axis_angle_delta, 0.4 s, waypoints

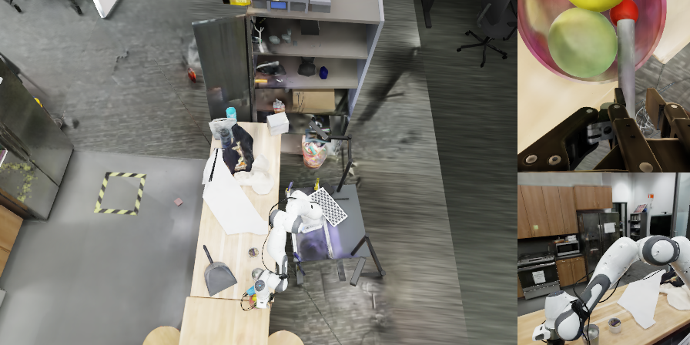R 341 582 79, -12 19 -97, -87 -49 1, 26. Camera 425 956 2787, -5 -46 -89, -99 11 -1

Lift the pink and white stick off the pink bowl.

position: 0.3 0.8 -0.5; rotation: 0.73 -0.65 0.21 0.6; gripper: 0.0
